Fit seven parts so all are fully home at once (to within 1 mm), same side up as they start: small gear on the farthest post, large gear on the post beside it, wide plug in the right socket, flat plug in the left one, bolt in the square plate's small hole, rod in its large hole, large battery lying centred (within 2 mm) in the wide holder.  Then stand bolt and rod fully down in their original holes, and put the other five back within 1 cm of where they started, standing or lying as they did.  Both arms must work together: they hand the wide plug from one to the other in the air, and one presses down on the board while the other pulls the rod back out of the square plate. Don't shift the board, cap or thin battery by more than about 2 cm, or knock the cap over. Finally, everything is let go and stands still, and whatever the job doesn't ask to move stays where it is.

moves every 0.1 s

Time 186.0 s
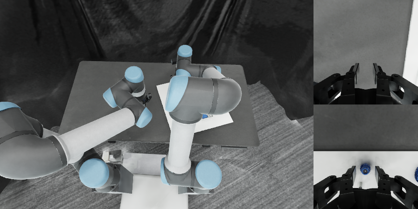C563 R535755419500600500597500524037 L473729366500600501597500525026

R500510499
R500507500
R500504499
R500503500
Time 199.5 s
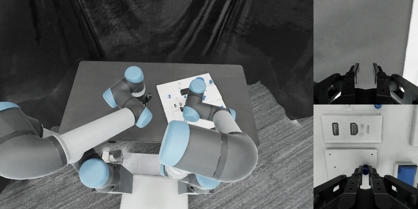C563 R545752363500600499597500524011 L473729366500600501597500525026

R500484502
R500487502
R500490502
R500491501
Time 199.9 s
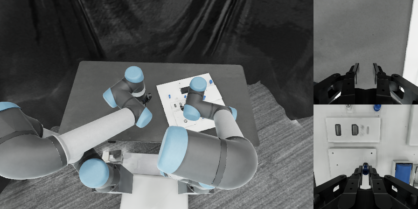C563 R545748363500600499597500524011 L473729366500600501597500525026

R500492501
R500496501
R501498502
R501498502
R500498502
R500498501
hold
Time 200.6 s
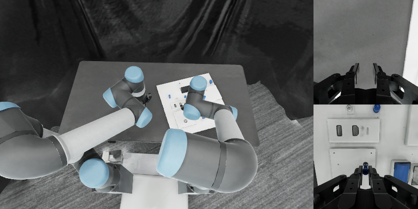C563 R544746363500600500597500524011 L473729366500600501597500525026

hold
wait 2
R504499506
R513496520497500500490
R527493538494500500490
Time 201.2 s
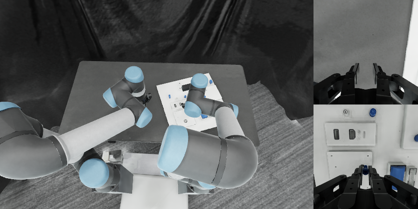C563 R547745368500600498597500524011 L473729366500600501597500525026

R541492555491500500490
R551495564490500500490
R556500567490500500490
R556505563490500500490
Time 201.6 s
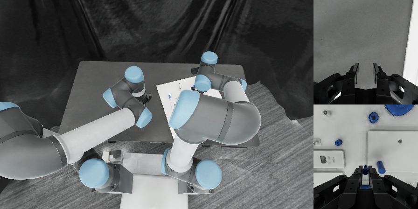C563 R562743388501599488597502524011 L473729366500600501597500525026

R552509555490500500490
R542511542492500501490
R528509526494500501490
R513506510
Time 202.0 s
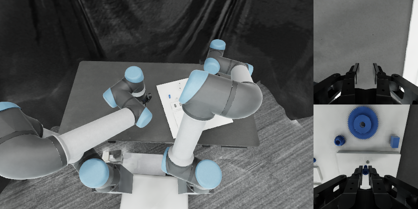C563 R577746406501597477597505524011 L473729366500600501597500525026

R503503502
R500502499
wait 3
R500505499
R500507499501500500490
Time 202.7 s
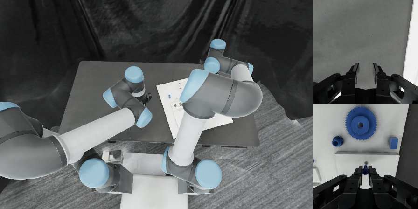C563 R578747406501597477597505524011 L473729366500600501597500525026

R500507499
R500506499
R500505499
R500505499
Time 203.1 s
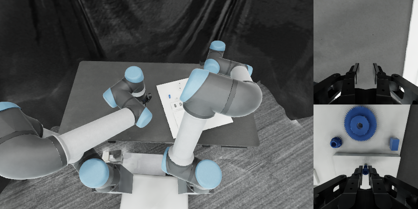C563 R578749406501597477597505524011 L473729366500600501597500525026

R500505499
R500504499
R499504499
R499503500
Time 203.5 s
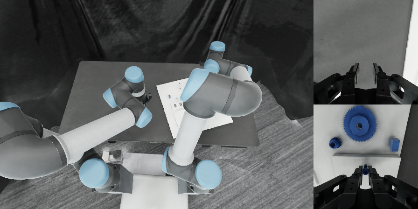C563 R578750406501597478597505524011 L473729366500600501597500525026

R499503501
R500502501
R500502501
R499501500503500500490
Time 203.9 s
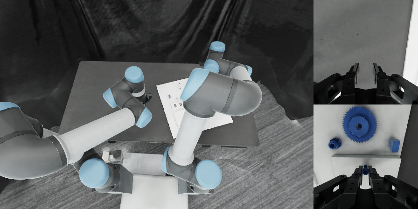C563 R578750406501597477597505524011 L473729366500600501597500525026

R499501500506500500490
R499501498510500500490
R500500498511500500490
R500500498510500500490
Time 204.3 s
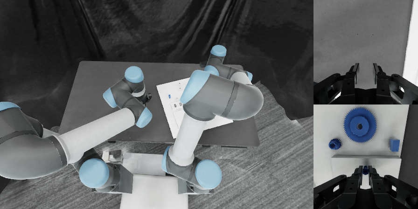C563 R578751406500599489597503524011 L473729366500600501597500525026

R500499498508500500490
R499500498508500500490
R500500498507500500490
R500501499505500500490
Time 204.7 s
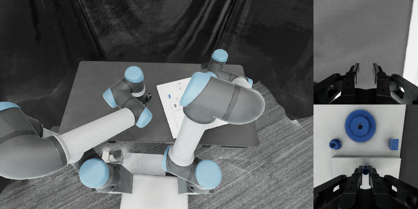C563 R578751405500600497597501525011 L473729366500600501597500525026

R500501499
hold
R500500499
R500501499
hold
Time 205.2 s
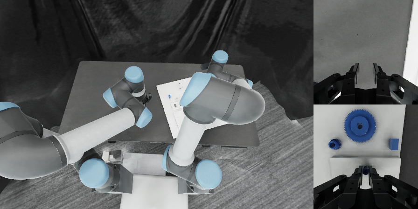C563 R578752405500600499597500525011 L473729366500600501597500525026

R499502499
R499503499
R499503500
R500503500
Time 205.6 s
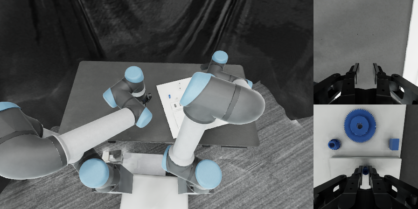C563 R578752405500600499597500525011 L473729366500600501597500525026

R499502499
R499502499
R499502499
hold
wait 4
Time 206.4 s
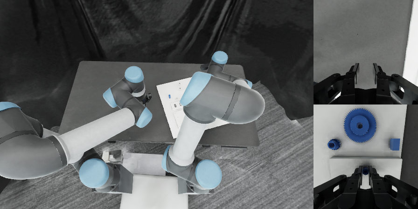C563 R578753405500600499597500525011 L473729366500600501597500525026

R500501500501500500514
R500500500501500500514
R500500500500500500514
R500499500500500500505
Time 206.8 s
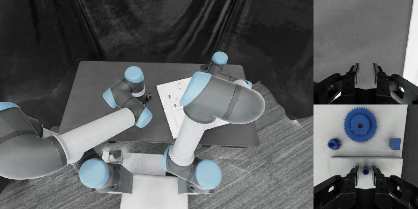C563 R578753405500600499597500525025 L473729366500600501597500525026

R500496501500500500512
R500493501501500500512
R501487501500500500512
R501484501
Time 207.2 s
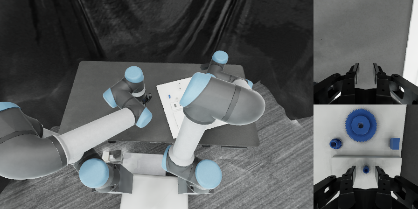C563 R578751405499600499597501525037 L473729366500600501597500525026

R501481501
R501481501
R501486501
R501492501
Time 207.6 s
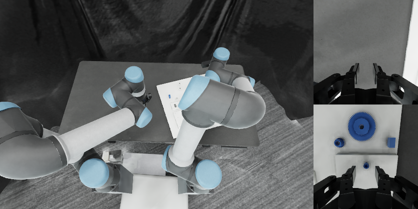C563 R578746405499600499597501524037 L473729366500600501597500525026

R501495501
R501495501
R501496501
R501497502
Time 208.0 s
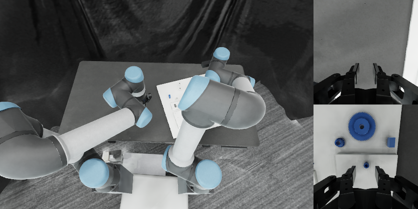C563 R578746404499600499597501524037 L473729366500600501597500525026

R501497502
R501497502
R501498501
hold
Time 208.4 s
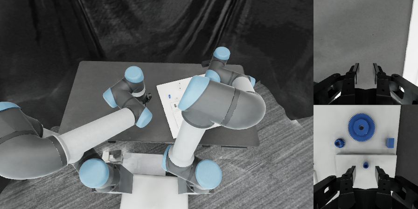C563 R578745405500600499597501525037 L473729366500600501597500525026

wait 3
R498499491
R493497466
R485496435
R477499412
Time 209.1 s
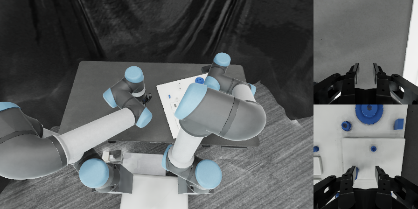C563 R576744394500600499597501525037 L473729366500600501597500525026

R472505407
R472510418
R479510444
R489506474
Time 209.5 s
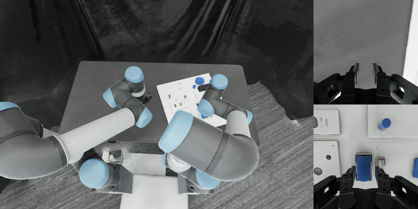C563 R568746364500600500597500525037 L473729366500600501597500525026

R497502493
hold
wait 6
R500505499
R500510499
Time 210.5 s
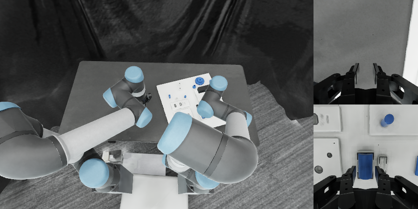C563 R567747363500600500597500525037 L473729366500600501597500525026

R500513499
R500513499
R500512499
R500511500
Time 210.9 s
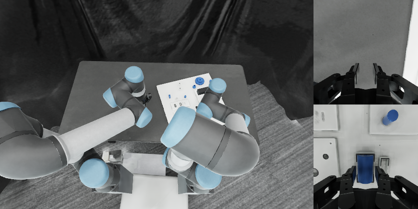C563 R567752363500600500597500525037 L473729366500600501597500525026

R500508500
R499504500
hold
hold
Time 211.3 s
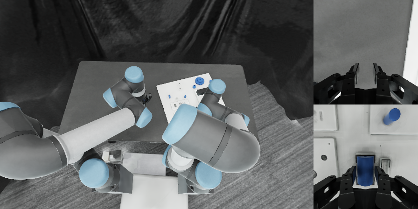C563 R567753363500600500597500525037 L473729366500600501597500525026

hold
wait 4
R500500500501500500463
R500500500501500500463
R500500500501500500465
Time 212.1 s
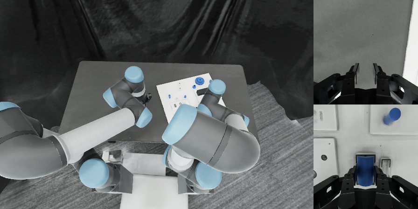C563 R567753363500600500597500525031 L473729366500600501597500525026

R500500500500500500470
R500500500500500500470
R500500500500500500470
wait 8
R500499500
R501497501
R501496501
R501495502
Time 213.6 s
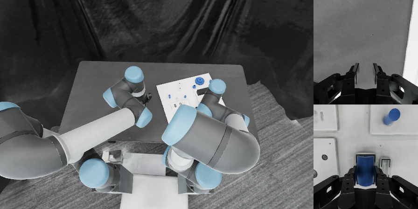C563 R567753363500600500597500525031 L473729366500600501597500525026

R501494501
R501493501
R501493501
R501493502
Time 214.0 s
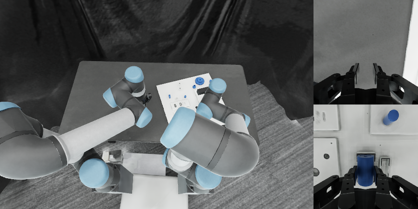C563 R567751362499600500597501525031 L473729366500600501597500525026

R501492502
R501491502
R501488502
R501484502
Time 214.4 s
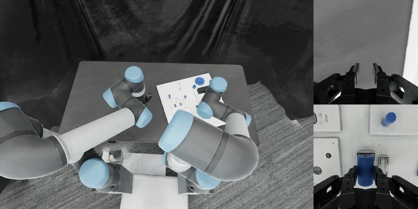C563 R567748363499600500597501525031 L473729366500600501597500525026

R501487501
R501492501
R501498501
R501498501
R501498501
R501499501
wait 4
R522504505
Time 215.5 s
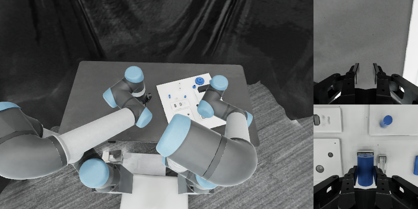C563 R568745363500600500597500525031 L473729366500600501597500525026

R564513510
R583518510
R556513505
R517505501
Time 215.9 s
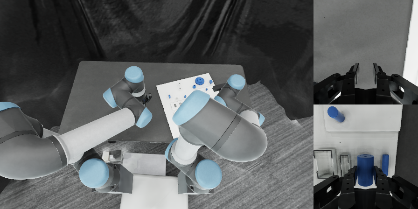C563 R589750367500600500597500524030 L473729366500600501597500525026

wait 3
R499503500
R499506500
R499508500
R499506499
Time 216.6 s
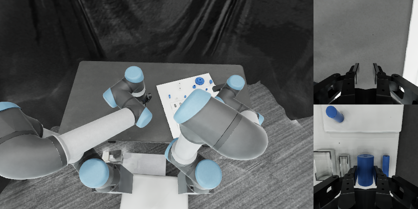C563 R589752367500600500597500525030 L473729366500600501597500525026

R499505499
R499504499
R499504499
R499503499
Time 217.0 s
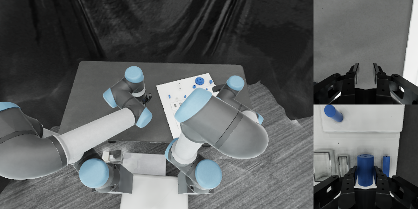C563 R589752367500600500597500525030 L473729366500600501597500525026

R499502499
R499502499
R499502499
R499502499
R499501499500500500514
R500500499500500500514
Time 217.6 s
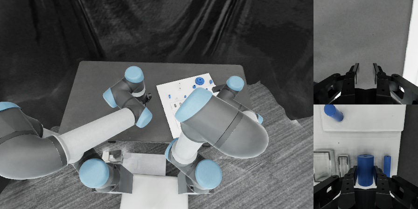C563 R589753367500600500597500525034 L473729366500600501597500525026

R500500500500500500514
R500499500500500500508
R500496500
R501493500
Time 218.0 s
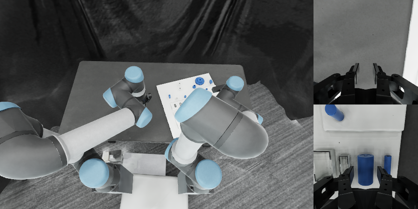C563 R589753366500600500597500525044 L473729366500600501597500525026

R501488501
R501485501
R501488501
R501493501
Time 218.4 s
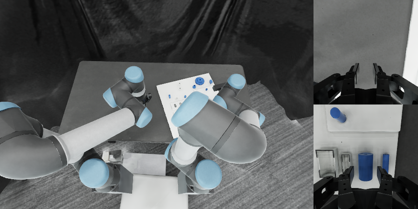C563 R589749366500600500597500525044 L473729366500600501597500525026

R501497501
R501497501
R500498500
R500498501
